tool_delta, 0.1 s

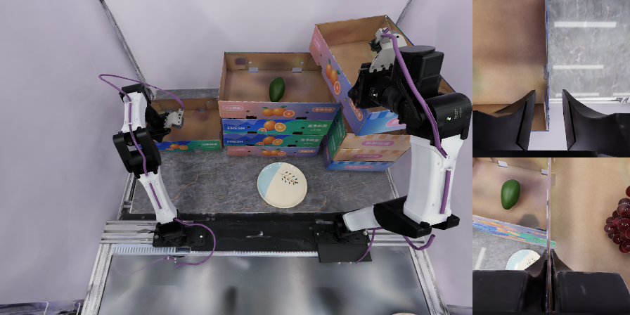R 290 476 462, -16 46 87, 99 1 17, 3. L -358 824 577, 27 96 -1, 0 -1 -100, 36. Camera 955, -4 87 49, 100 5 0

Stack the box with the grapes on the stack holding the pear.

R513527511493503502497 L499500498501499500499
